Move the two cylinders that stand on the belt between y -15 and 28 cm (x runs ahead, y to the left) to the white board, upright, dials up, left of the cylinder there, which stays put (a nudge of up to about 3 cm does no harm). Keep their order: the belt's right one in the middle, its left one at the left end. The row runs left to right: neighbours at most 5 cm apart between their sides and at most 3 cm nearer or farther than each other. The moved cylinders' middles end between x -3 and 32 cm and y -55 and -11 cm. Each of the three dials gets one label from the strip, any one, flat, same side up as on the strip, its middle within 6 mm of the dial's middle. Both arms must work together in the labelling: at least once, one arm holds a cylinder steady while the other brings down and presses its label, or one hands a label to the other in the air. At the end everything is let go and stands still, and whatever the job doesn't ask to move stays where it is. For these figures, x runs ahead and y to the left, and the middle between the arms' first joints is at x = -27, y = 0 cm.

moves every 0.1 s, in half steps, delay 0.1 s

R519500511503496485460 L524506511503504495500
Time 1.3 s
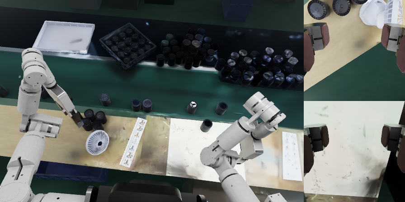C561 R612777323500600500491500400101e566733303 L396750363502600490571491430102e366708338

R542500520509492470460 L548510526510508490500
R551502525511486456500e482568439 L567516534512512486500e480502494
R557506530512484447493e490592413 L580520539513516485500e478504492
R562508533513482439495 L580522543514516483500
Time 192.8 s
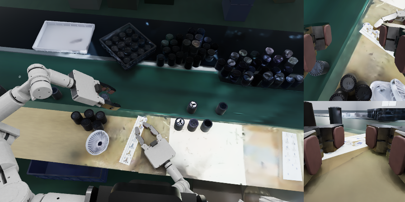C561 R483810375445504583583503555041e599775230 L449749391554582519529503404094e331689324

hold
hold
hold
hold
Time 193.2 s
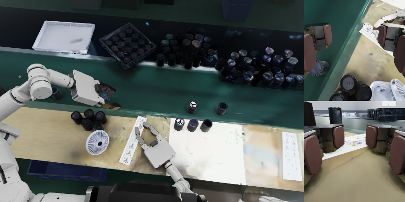C561 R483810375445504583583503555041e599775230 L449749391554582519529503404098e331689324

hold
hold
hold
hold
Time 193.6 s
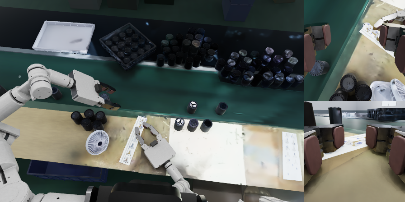C561 R483810375445504583583503555041e599775230 L449749391554582519529503404096e331689324

hold
hold
hold
hold
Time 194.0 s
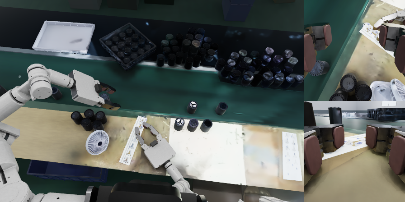C561 R483810375445504583583503555041e599775230 L449749391554582519529503404094e331689324

hold
hold
hold
hold
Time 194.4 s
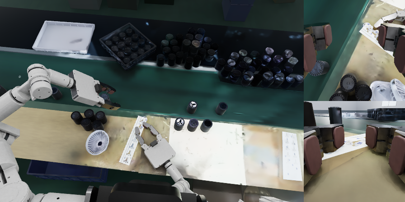C561 R483810375445504583583503555041e599775230 L449749391554582519529503404098e331689324

hold
hold
hold
hold
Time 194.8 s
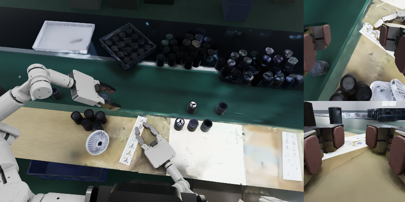C561 R483810375445504583583503555041e599775230 L449749391554582519529503404096e331689324

hold
hold
hold
hold
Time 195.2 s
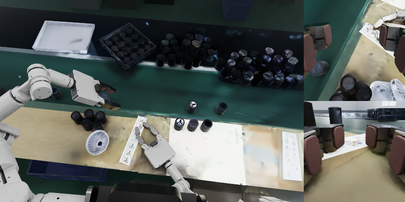C561 R483810375445504583583503555041e599775230 L449749391554582519529503404094e331689324

hold
hold
hold
hold
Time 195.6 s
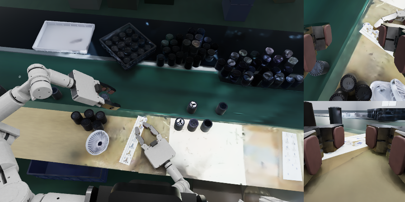C561 R483810375445504583583503555041e599775230 L449749391554582519529503404098e331689324

hold
hold
hold
hold
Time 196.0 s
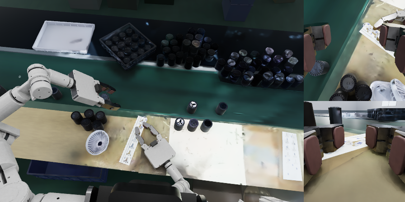C561 R483810375445504583583503555041e599775230 L449749391554582519529503404095e331689324

hold
hold
hold
hold
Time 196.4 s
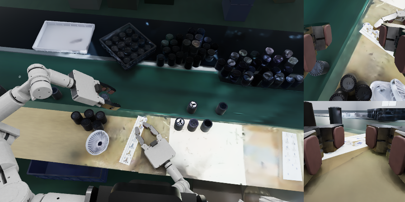C561 R483810375445504583583503555041e599775230 L449749391554582519529503404095e331689324

hold
hold
hold
hold
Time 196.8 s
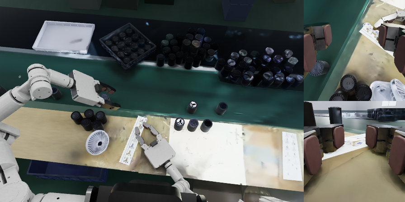C561 R483810375445504583583503555041e599775230 L449749391554582519529503404098e331689324

hold
hold
hold
hold
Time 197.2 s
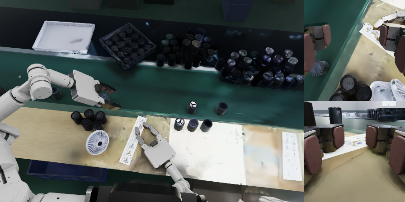C561 R483810375445504583583503555041e599775230 L449749391554582519529503404095e331689324

hold
hold
hold
hold
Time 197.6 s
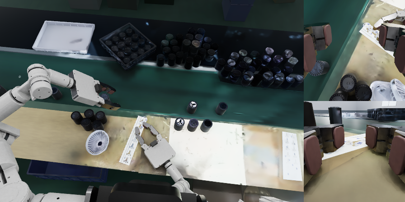C561 R483810375445504583583503555041e599775230 L449749391554582519529503404094e331689324

hold
hold
hold
hold
